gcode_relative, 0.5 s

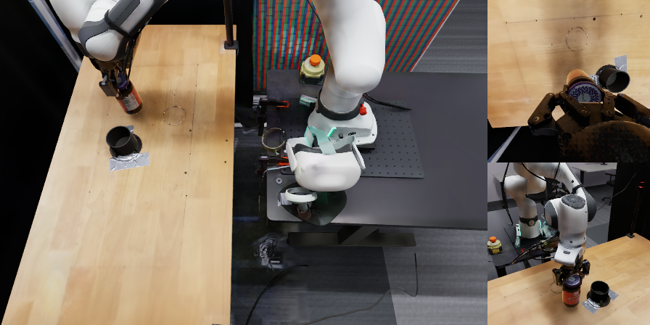R 664 -27 132, -4 1 -100, 2 100 1, 71. Camera 237 600 904, 3 -45 -89, -100 -6 -1

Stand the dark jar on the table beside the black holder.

G91 G1 X0.1 Y0.4 Z-27.8 A-0.2 B-0.2 C0.0 S30.5
